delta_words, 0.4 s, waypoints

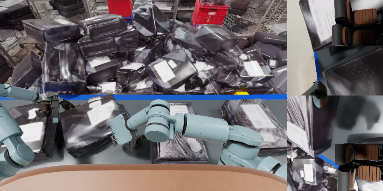R -41 598 291, 64 60 48, 77 -51 -38, 142, tips -80 -43 124, -127 -206 89, -96 -210 94, -14 -82 62, 5 -92 53. L -424 581 360, 16 53 -83, -24 84 49, 147, tips -81 47 121, -129 227 61, -97 230 72, -12 83 62, 8 91 53. Base. Head 0 49. Camera 723, 0 75 66, 100 0 0

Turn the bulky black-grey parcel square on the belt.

R right 12 up 11 away 8 ccw 2 open 2t500500500i500500500m498497497r500500499l500500499 L left 1 up 2 near 23 tipnear 1 tipright 1 close 1t500500500i500500501m501498503r500500500l500500500 B500500500
